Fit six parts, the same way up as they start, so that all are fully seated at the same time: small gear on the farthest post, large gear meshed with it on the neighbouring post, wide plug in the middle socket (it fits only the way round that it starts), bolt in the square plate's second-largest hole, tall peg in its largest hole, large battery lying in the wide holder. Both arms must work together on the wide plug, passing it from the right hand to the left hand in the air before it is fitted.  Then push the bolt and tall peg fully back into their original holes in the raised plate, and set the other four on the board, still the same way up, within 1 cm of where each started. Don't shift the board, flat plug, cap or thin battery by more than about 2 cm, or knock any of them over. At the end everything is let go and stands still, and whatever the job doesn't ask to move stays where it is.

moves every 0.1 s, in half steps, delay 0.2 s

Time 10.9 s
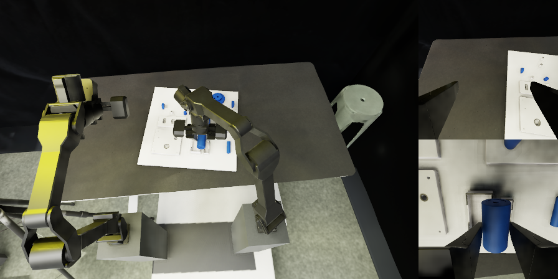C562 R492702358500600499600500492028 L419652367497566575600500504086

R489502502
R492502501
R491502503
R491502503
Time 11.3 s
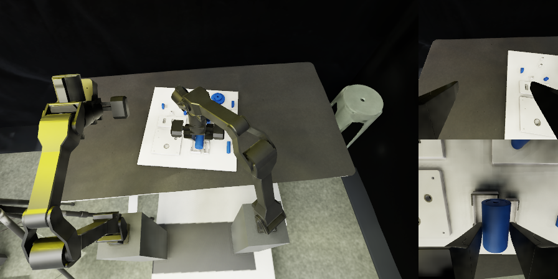C562 R490702358500600499600500492028 L419652367497566575600500504086

R491502503
R491502503
R490502500
R490502500
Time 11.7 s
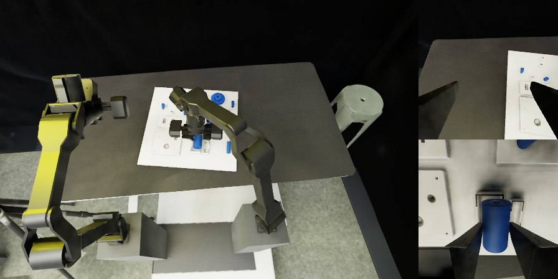C562 R488703359500600499600500492028 L419652367497566575600500504086

R491502503
R495502503
hold
hold
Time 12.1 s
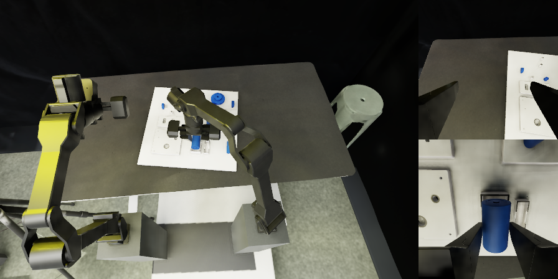C562 R487704359500600499600500492028 L419652367497566575600500504086

hold
R500502500
R502506500500502500490
R500508498
R500506500
R500506500
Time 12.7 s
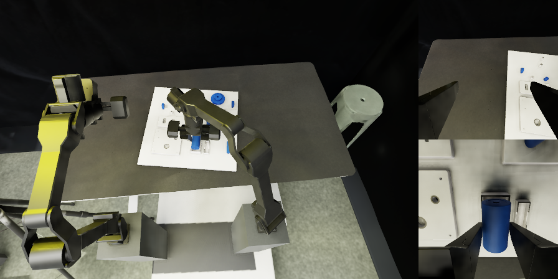C562 R486704359500600499600500492028 L419652367497566575600500504087

R500508500
R500508500
R500508502
R500508502
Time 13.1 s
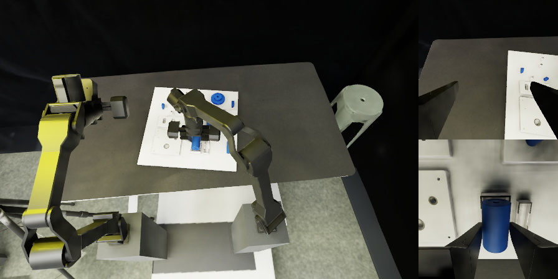C562 R486705359500600499600500491028 L419652367497566575600500504087

R502510502
R502510502
R500510502
R500510500
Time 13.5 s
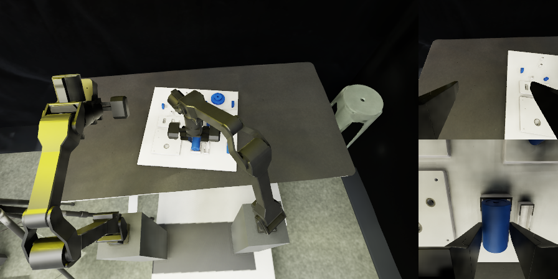C562 R486707359500600499600500491028 L419652367497566575600500504087

R500508500
R500506500
R500506500
R500508500
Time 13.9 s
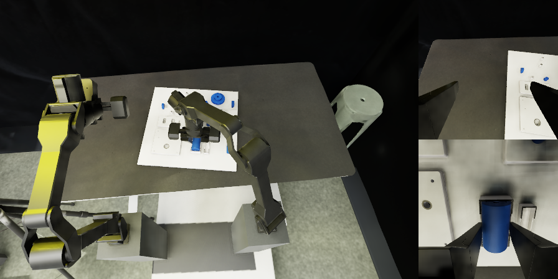C562 R486709359500600499600500491028 L419652367497566575600500504087

R500506500
R500506500
R500504500
hold
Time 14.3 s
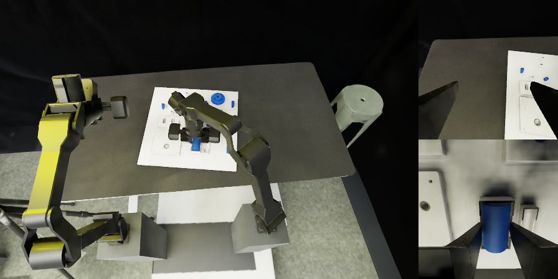C562 R486710359500600499600500491028 L419652367497566575600500504087

hold
hold
hold
R500502500500500500517
R500500500500500500517
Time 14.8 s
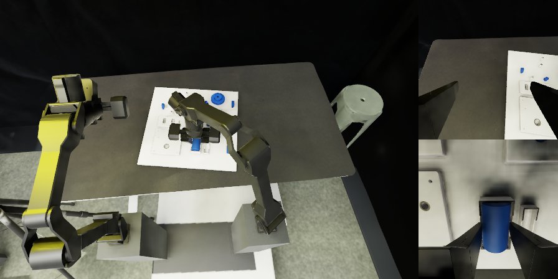C562 R486710359499600500600501491028 L419652367497566575600500504087

R500500500500500498513
hold
R500476500
R502452500500500502500
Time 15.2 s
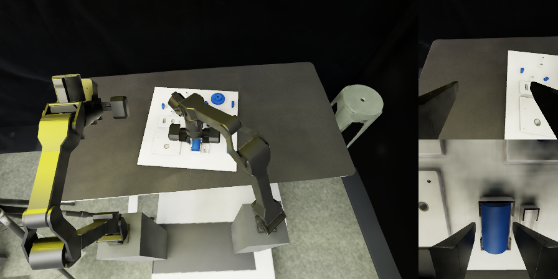C562 R486710359500600500600500491043 L419652367497566575600500504087

R506458509506498503500
R513476519510494502500
R516486523510492500500
R516484523510494500500
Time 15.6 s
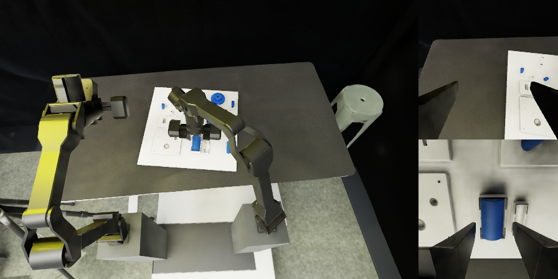C562 R487704361498600502600502493043 L419652367497566575600500504087

R514482523510494500500
R510488514508496499500
R511492516508496499500
R515494521510494500500
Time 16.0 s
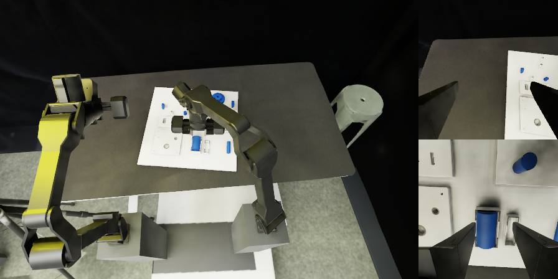C562 R490701365498600508600502498043 L419652367497566575600500504087

R518496525512492500500
R518494525512492500500
R518494524512492500500
R513496519508494499500
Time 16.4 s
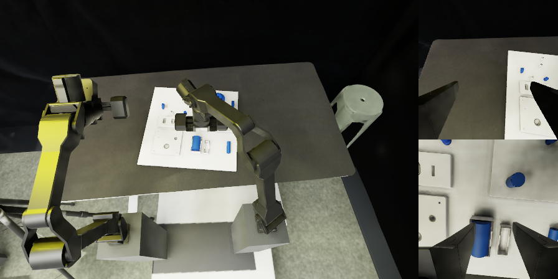C562 R493700369497599515600503502043 L419652367497566575600500504087

R513496519508494499500
R516496523510494500500
R518496525512492500500
R518496525512492500500
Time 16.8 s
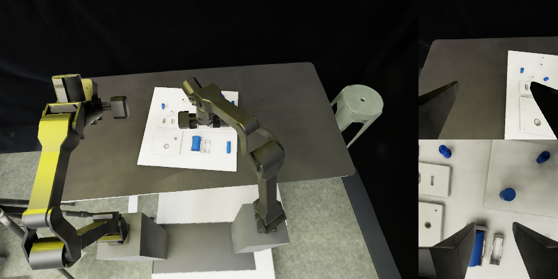C562 R495700373496598520600503506043 L419652367497566575600500504087

R516496525512492500500
R513498519508494501500
R513498519510496502500
R514498523510494500500
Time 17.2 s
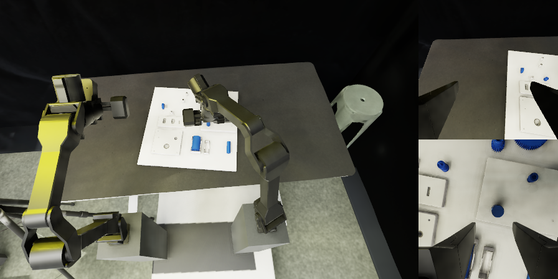C562 R499700378493596528599503513043 L419652367497566575600500504087

R518498525512492500500
R518498525512492500500
R518500525512492500500
R511498518508494499500
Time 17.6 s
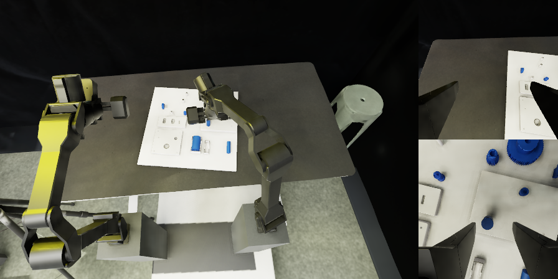C562 R502700382492594534599503517043 L419652367497566575600500504087

R513500519508496499500
R515502521510494500500
R516502523512492500500
R516502525512492500500
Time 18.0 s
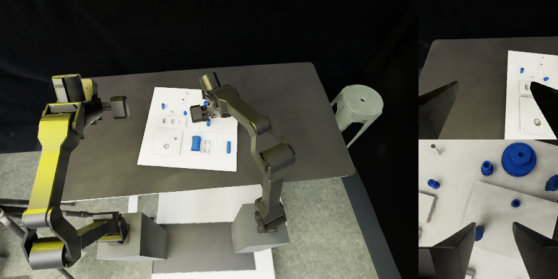C562 R505700387490591539598502521043 L419652367497566575600500504087

R516502523512494500500
R513502519508494501500
R511504516506494501500
R510508514506496501500
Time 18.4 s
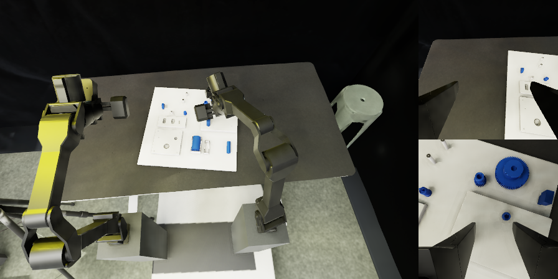C562 R508701391487588546596501526043 L419652367497566575600500504087

R508512512506496499500
R506510511506496499500
R506508511
R506508509504498501500
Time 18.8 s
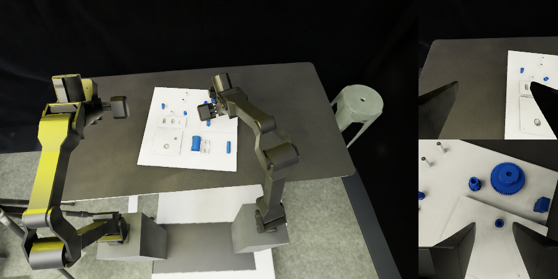C562 R510703394484586549595500530043 L419652367497566575600500504087

R506508509504498501500
R507506507504498499500
R503504505
R502506502
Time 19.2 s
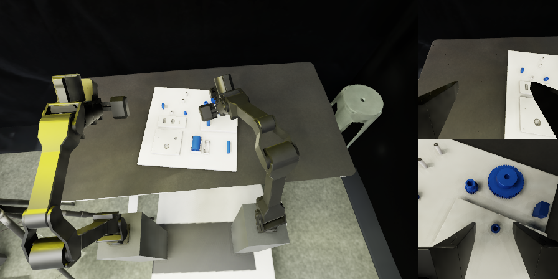C562 R511704396483584551595500531043 L419652367497566575600500504087

R500508500
R502508500
R500510500
R500510500
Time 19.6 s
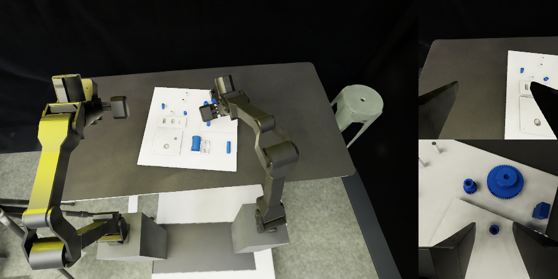C562 R511706396483584552595500531043 L419652367497566575600500504087

R500510500
R500508500
R500510500
R500510500
